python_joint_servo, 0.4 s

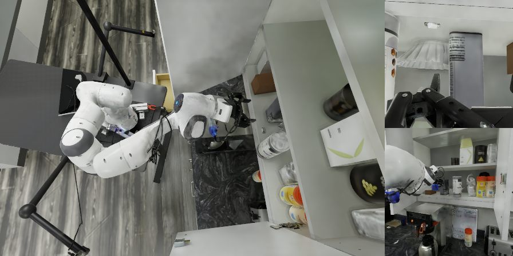R joints 91 -70 -81 -125 -108 152 43, 676 25 627, 85 27 -45, -32 95 -3, 88. Camera 491 -353 1421, -6 30 -95, 98 19 0
arm.servo_j([1.593, -1.220, -1.407, -2.190, -1.890, 2.644, 0.746])
arm.gripper.move(0.088)

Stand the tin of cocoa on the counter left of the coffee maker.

arm.servo_j([1.626, -1.222, -1.414, -2.162, -1.919, 2.641, 0.797])
